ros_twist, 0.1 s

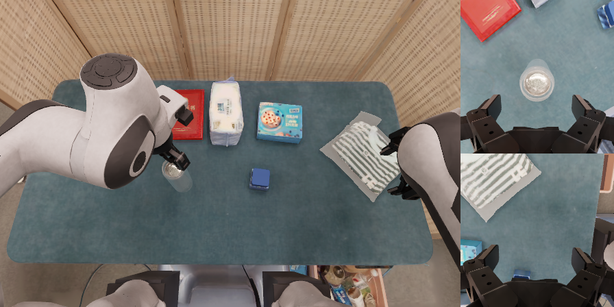R 329 -395 312, -1 2 -100, -100 3 1, 85. L 377 131 271, 2 0 -100, -57 -82 -1, 83. Camera 159 -19 856, 36 -1 -93, 1 -100 2

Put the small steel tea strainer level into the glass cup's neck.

right_twist: {linear: {x: 0.000, y: 0.000, z: 0.000}, angular: {x: 0.00, y: 0.00, z: 0.00}}
right_gripper: {position: 0.085}
left_twist: {linear: {x: 0.001, y: 0.005, z: -0.001}, angular: {x: 0.00, y: 0.00, z: 0.00}}
left_gripper: {position: 0.085}
